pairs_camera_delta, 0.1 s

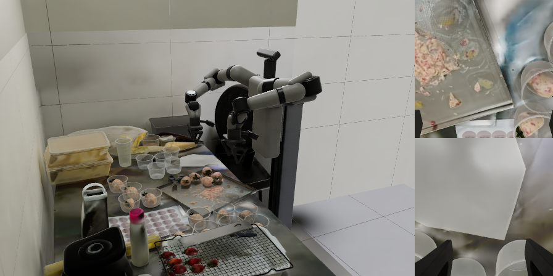R -68 14 2045, 0 95 32, 30 30 -90, 50. L 112 83 1596, -1 94 34, 35 32 -88, 89. Camera 858, 0 -94 -34

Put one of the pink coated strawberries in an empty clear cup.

R: position x=-19 y=+24 z=-36 rotation rx=-5.9 ry=-3.5 rz=+0.4 grip=+2 | L: position x=+0 y=+0 z=+0 rotation rx=-0.3 ry=+0.1 rz=+0.1
